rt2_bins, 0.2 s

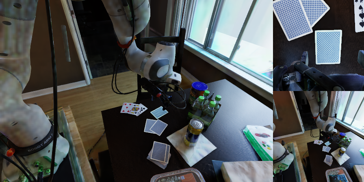R 540 -4 69, -3 0 -100, -2 100 0, 88. Camera 155 -425 624, 39 67 -63, 85 -53 -3

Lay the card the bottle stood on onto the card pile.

0 128 128 128 129 128 128 1
